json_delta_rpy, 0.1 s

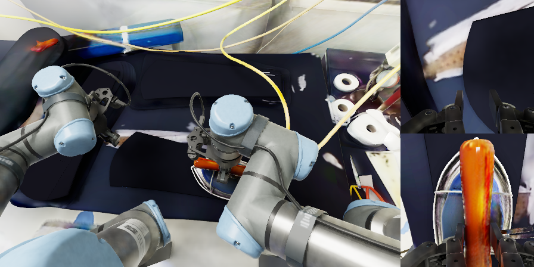R 276 -15 120, 0 -1 -100, 99 -14 0, 32. L 342 375 100, 0 1 -100, -38 -93 -1, 32. Camera 72 1 758, 44 10 -89, 11 -99 -6

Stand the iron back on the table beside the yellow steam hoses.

{"right": {"position": {"x": 7.3, "y": -18.5, "z": 9.8}, "rotation": {"roll": 0.0, "pitch": 0.1, "yaw": -1.3}, "grip": 0.00}}
